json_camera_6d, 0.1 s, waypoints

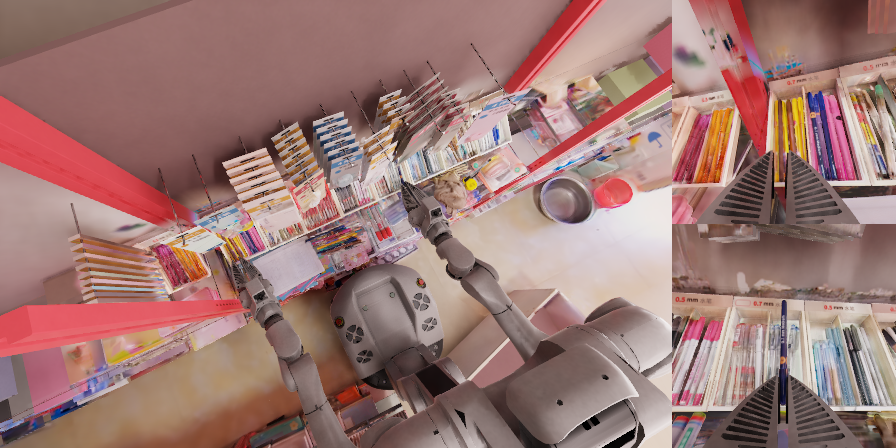R 239 -131 1050, -32 -72 61, 92 -38 3, 8. L -317 125 980, -58 -61 54, 81 -45 36, 14. Camera 1310, 0 -24 -97
{"right": {"position": [0.239, -0.131, 1.050], "rotation": [-0.216, -0.575, -0.789, 0.923, -0.384, 0.028], "gripper": 0.008}, "left": {"position": [-0.317, 0.125, 0.980], "rotation": [-0.023, -0.652, -0.758, 0.814, -0.452, 0.364], "gripper": 0.014}}

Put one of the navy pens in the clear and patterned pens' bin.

{"right": {"position": [0.239, -0.135, 1.047], "rotation": [-0.214, -0.570, -0.794, 0.924, -0.382, 0.025], "gripper": 0.000}, "left": {"position": [-0.317, 0.125, 0.980], "rotation": [-0.026, -0.651, -0.758, 0.812, -0.457, 0.364], "gripper": 0.014}}
